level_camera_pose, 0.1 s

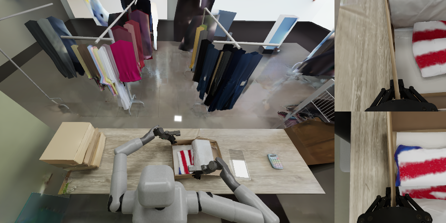R 222 1123 246, -47 88 -3, -5 0 100, 7. L 96 1124 539, 64 77 3, 5 0 -100, 7. Camera 1214, 1 78 63, 100 -1 0
R555781312453588497495500600007 L524781385564577503505500400007

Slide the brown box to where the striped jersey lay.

R550781313453588495489500599000 L515781385564576505510499400000
